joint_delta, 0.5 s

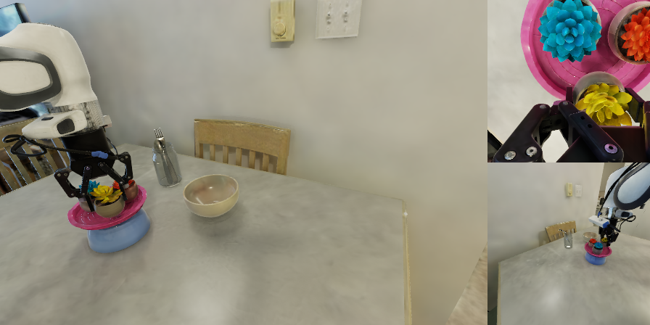R joints 44 18 -39 -130 11 140 114, 519 37 126, -5 -8 -100, 88 -48 0, 61. Camera 288 -466 428, 76 46 -45, 49 -87 -7

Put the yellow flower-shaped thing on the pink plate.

R499494501496504501494460
